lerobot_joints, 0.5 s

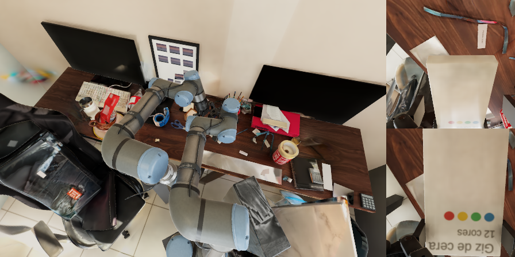R joints -36 -105 -90 -74 92 -56, 451 181 220, -1 4 -100, 95 32 0, 82. L joints -48 -78 -114 -89 67 -64, 417 282 253, 14 -41 -90, 95 31 1, 88. Camera 77 -209 1194, 22 45 -86, 90 -45 0
{"right_j1.pos": -36.3, "right_j2.pos": -104.8, "right_j3.pos": -90.2, "right_j4.pos": -73.7, "right_j5.pos": 92.3, "right_j6.pos": -55.8, "right_grip.pos": 93, "left_j1.pos": -48.0, "left_j2.pos": -78.2, "left_j3.pos": -113.7, "left_j4.pos": -89.1, "left_j5.pos": 67.2, "left_j6.pos": -64.3, "left_grip.pos": 100}

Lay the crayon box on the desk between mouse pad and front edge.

{"right_j1.pos": -36.3, "right_j2.pos": -104.8, "right_j3.pos": -90.2, "right_j4.pos": -73.7, "right_j5.pos": 92.3, "right_j6.pos": -55.8, "right_grip.pos": 48, "left_j1.pos": -47.3, "left_j2.pos": -78.5, "left_j3.pos": -114.3, "left_j4.pos": -88.8, "left_j5.pos": 66.9, "left_j6.pos": -63.4, "left_grip.pos": 100}
